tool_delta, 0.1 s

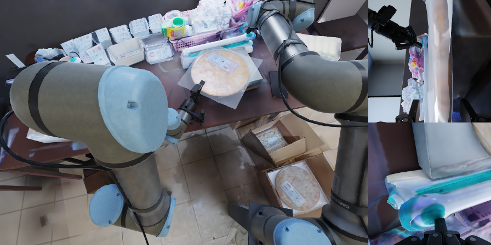R 283 621 777, -40 88 28, -92 -37 -14, 0. L 30 673 481, 51 2 86, -1 100 -1, 52. Camera 759, -8 92 39, 100 9 0

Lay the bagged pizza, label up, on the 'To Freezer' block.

R504496504500501501500 L474499511500524500499
